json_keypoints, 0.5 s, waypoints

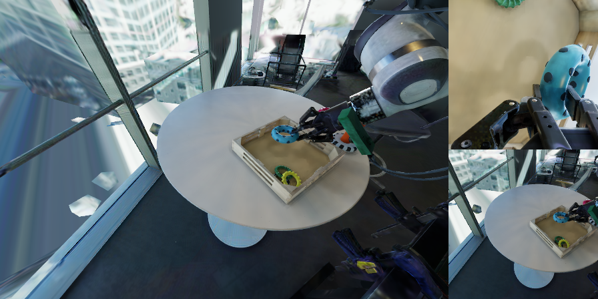R 586 36 94, 53 40 -75, 60 45 66, 30. Camera 344 473 449, 61 -34 -72, -48 -88 1
{"arm": {"points": [522.2, -11.6, 183.6, 570.6, 25.1, 77.1, 600.6, 47.7, 110.4]}}

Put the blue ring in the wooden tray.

{"arm": {"points": [527.8, -13.0, 152.6, 580.7, 27.3, 51.2, 601.5, 43.0, 74.2]}}
